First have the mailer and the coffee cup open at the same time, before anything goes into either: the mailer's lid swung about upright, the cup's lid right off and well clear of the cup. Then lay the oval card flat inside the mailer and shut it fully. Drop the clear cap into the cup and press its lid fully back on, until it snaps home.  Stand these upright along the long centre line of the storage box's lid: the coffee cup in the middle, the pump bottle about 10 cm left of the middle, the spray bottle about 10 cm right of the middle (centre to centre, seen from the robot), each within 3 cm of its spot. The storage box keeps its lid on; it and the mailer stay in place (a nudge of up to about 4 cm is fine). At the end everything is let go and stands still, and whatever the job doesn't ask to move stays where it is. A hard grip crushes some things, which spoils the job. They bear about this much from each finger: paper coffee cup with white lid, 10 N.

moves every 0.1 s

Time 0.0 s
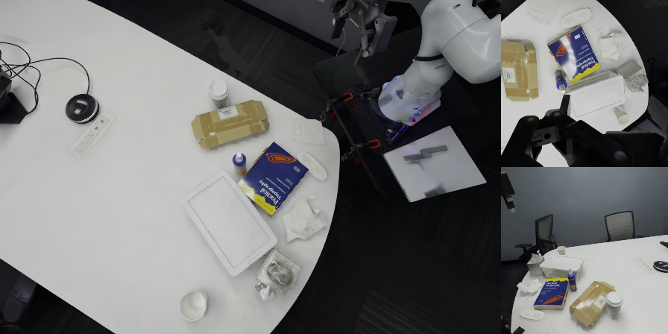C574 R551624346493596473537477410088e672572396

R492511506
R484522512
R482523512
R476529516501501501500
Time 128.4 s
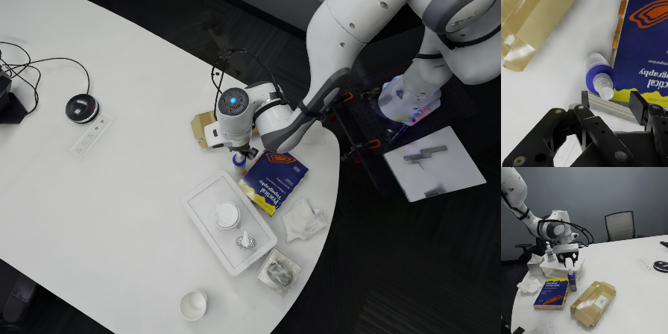C574 R492724326500600500585500448051e579587360

R501498499
R501498499
hold
hold
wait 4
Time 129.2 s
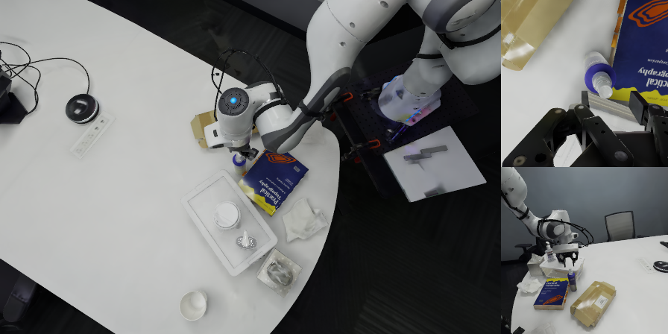C574 R492724326500600500585500448051e579587360

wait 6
R500511501
R500520501
R499527501
R497525501
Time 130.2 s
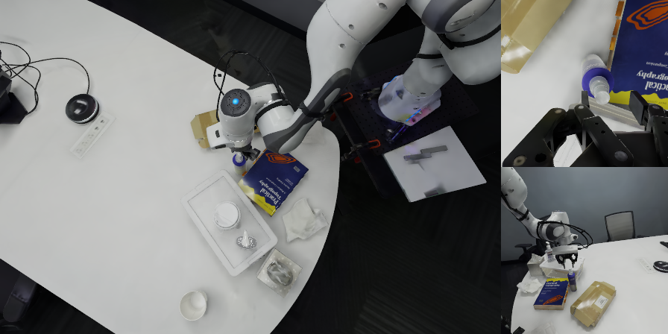C574 R493727326500600500585500448051e579588360

R495526500
R494524500
R493522500
R492520500
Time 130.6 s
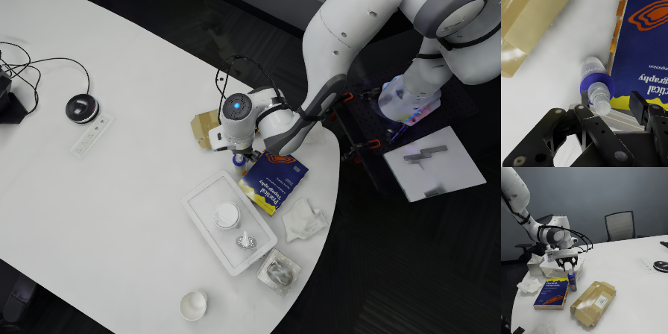C574 R494732326501600500585499448051e577590360

R491519500
R491518500
R490518500
R490517500
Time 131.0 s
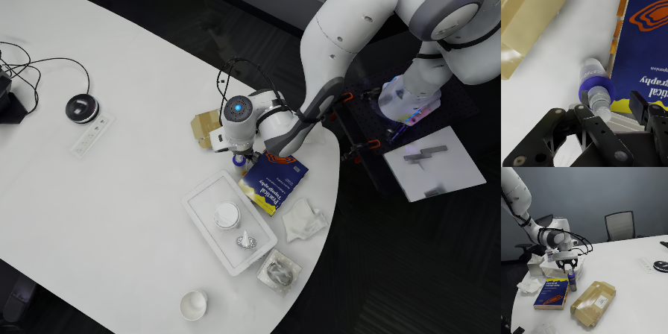C574 R495734327501600500585499448051e576591359

R489515500
R489512501
R489510501
R489509500
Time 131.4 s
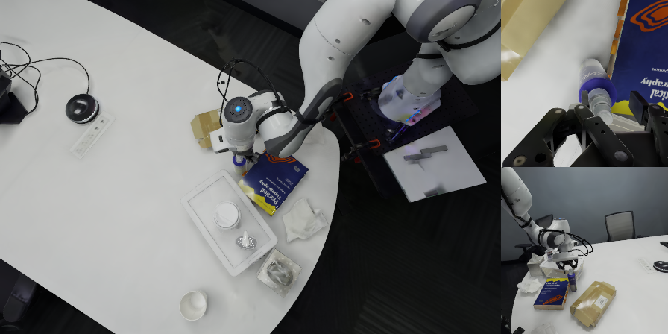C574 R495736327501600499585499448051e575592359

R489509500
R489509500
R491509500501500500460
R494507499501500500460
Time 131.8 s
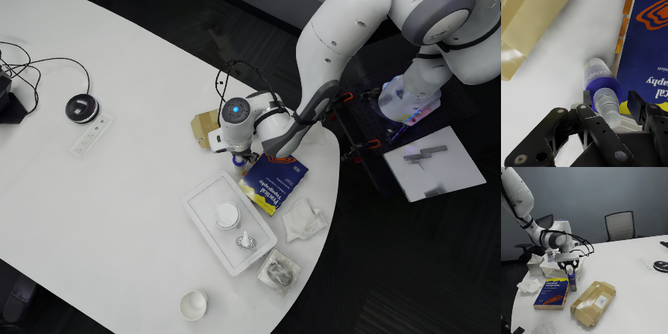C574 R493737327500600500585500448042e574594359

R497504499500500500462
R499501499500500500471
R501498499500500500481
R501499499500500500481
R501499499500500500481
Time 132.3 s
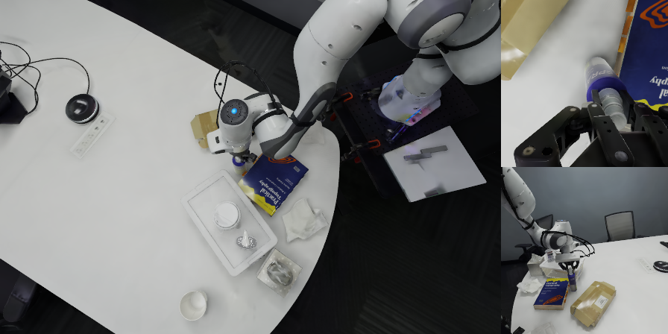C574 R492738327500600500585500448028e573595359

R501499499
hold
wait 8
R501481500500503500490
R501463500500506500490
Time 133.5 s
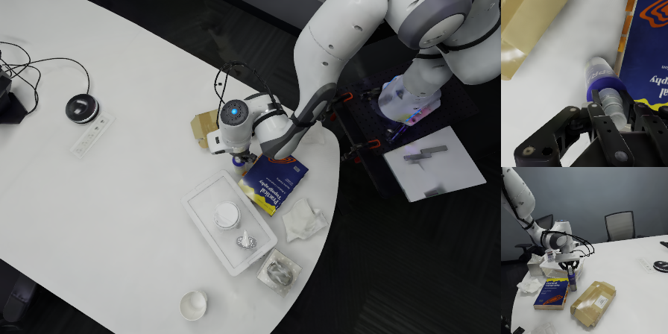C574 R491738326500600500585500447028e574594358

R501440499500509500490
R503421500500512499490
R504409499501514498490
R508430501501510498490
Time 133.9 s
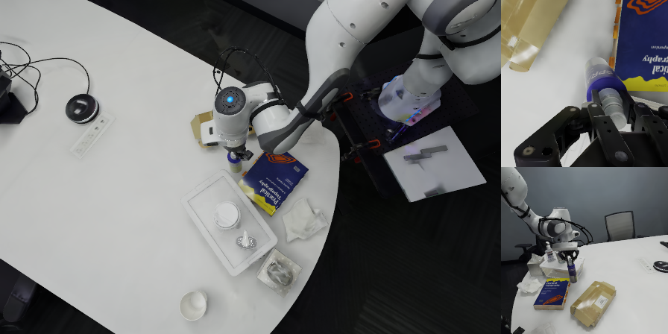C574 R488719325498600499578501437028e580587359

R508432499501511498490
R503440493501511497490
R498440487501512497490
R489450477500512497490
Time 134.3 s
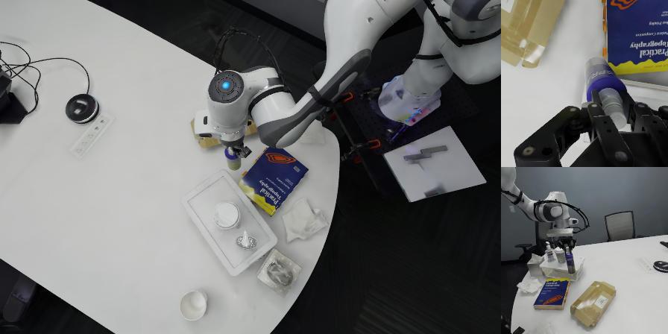C574 R488702321499600500570501429028e587580360

R483461470500511498490
R486477476500508498490
R482491474501508498490
R477502471501508497490
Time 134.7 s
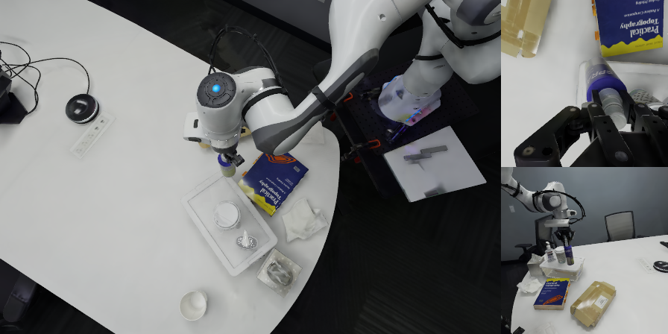C574 R484693312498600499563501423028e587581357

R472507466501509497490
R475507473501507497490
R474512472501508497490
R475514474501509497490
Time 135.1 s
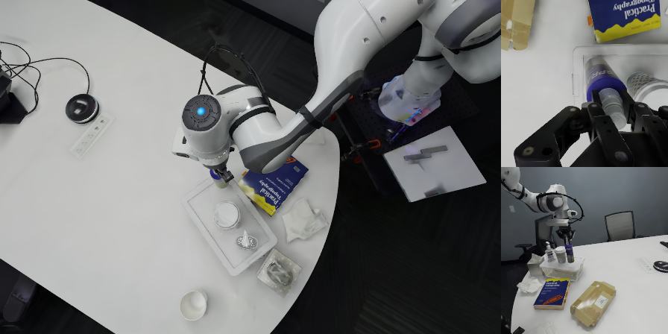C574 R477696303499600499557500418028e581589352

R475515475501509498490
R477514477501508498490
R482511484501506498490
R485510488501504498490
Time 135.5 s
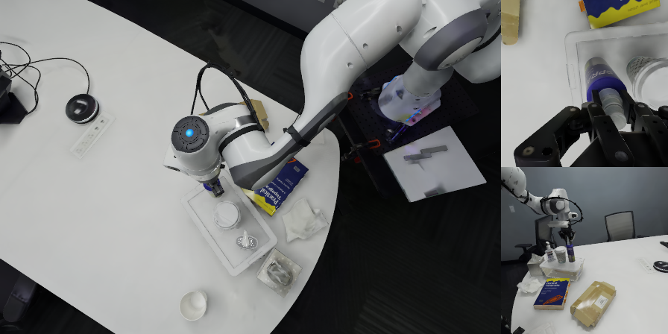C574 R472701296498600500551501414028e576596347

R488508492501503498490
R490507495500502498490
R492507496500502498490
R493506497501502497490
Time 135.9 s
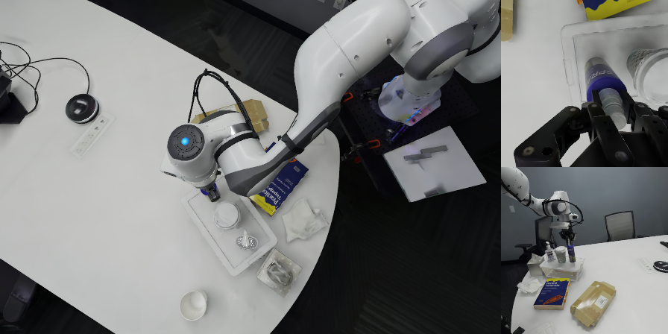C574 R470703293498600499549500413028e574601345

R494506497501502497490
R494505497
R494505497
R495503499
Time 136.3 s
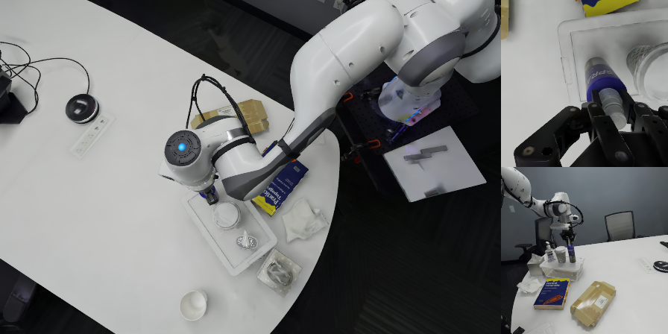C574 R469706292499600500549500413028e572604344

R496501501
R498499503
R499498504
R499498504
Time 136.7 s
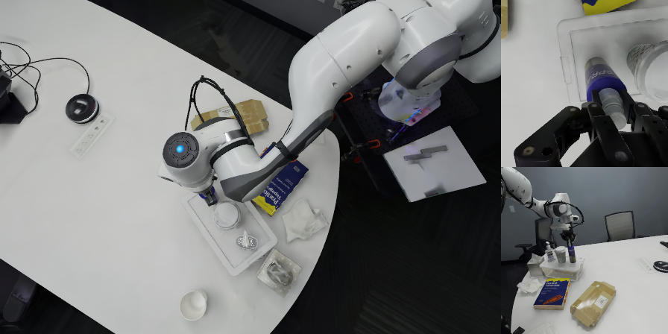C574 R468706292500600500548500412028e572605344

R499498503
R499499502
hold
hold
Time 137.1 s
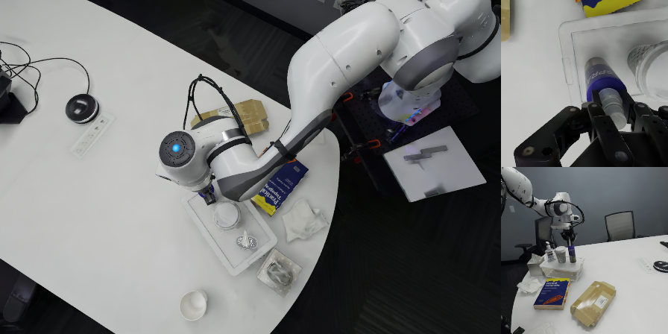C574 R468705292501600500548500412028e571606344

hold
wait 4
R500502500
R500505500
R500506500
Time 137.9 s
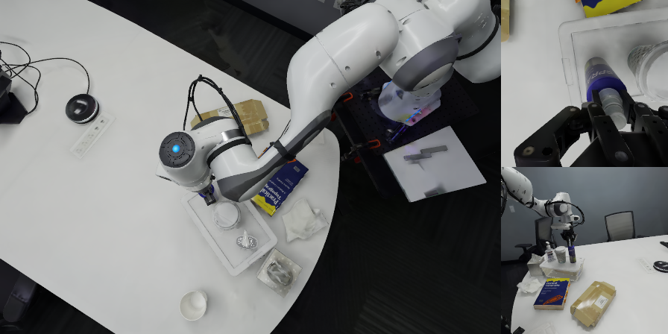C574 R468706292501600500548500412027e571606344

R500509500
R499510500
R499509499
R498506499
